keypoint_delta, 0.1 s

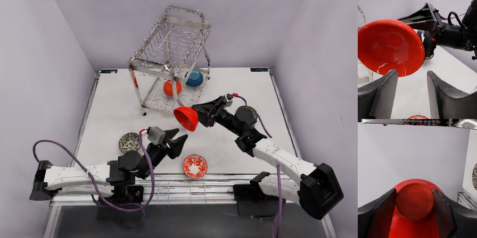R 47 650 435, -79 -3 62, 0 100 4, 48. L -14 629 319, 64 -14 76, 73 -20 -65, 40. Camera 949, -2 86 52, 100 3 0

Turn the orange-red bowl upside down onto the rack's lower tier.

R557521548471528461497498490 L464493496494504511484514510
